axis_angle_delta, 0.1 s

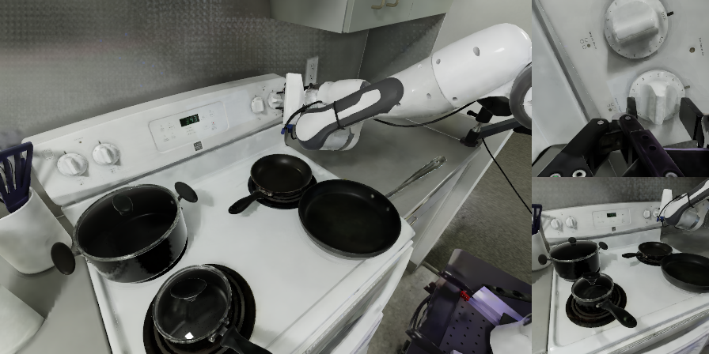R 847 -82 219, 92 -12 -36, 29 -38 88, 46. Camera 287 548 589, 54 -54 -64, -71 -71 0

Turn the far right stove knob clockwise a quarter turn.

position: -1.9 0.2 0.8; rotation: 0.70 -0.70 0.10 0.1; gripper: 4.6
